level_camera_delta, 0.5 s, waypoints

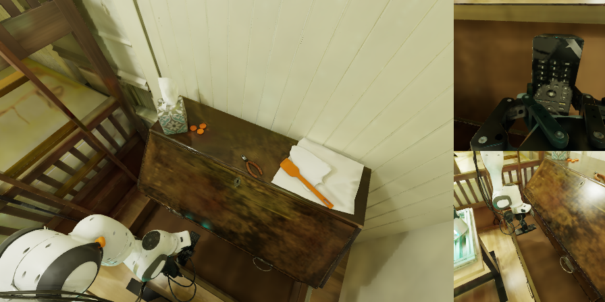R -199 1120 70, 24 97 -3, -87 23 43, 55. Camera 1021, 0 86 51, 100 0 0

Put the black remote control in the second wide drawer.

R515618509502502498460
